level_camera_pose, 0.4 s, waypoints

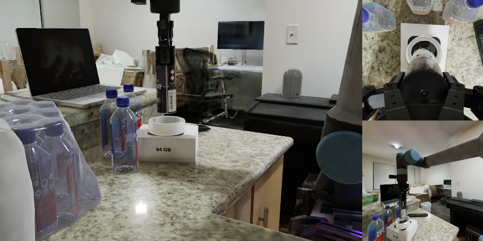R -39 59 945, 1 100 1, 5 -1 100, 48. Camera 325, 0 24 97, 100 0 0
R490515486501600501505499600048

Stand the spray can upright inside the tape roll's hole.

R490523487500600500504500600009
